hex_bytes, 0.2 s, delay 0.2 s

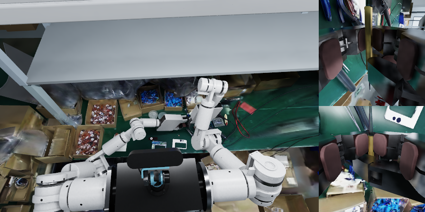R 220 1176 533, -18 98 -4, -97 -18 -16, 15. L 237 1189 577, 89 41 18, 41 -91 5, 16. Camera 1277, -1 86 52, 100 2 0

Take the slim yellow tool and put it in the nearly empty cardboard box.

800800800800800800DAF7ED7F37E4800800800D79
